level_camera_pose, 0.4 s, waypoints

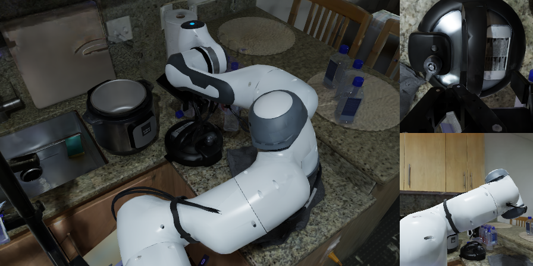R -30 777 886, -2 100 2, -68 -3 73, 56. Camera 1093, 0 70 71, 100 0 0
R493694472498600502432497573056

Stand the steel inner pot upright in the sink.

R482668468502600497431504572056
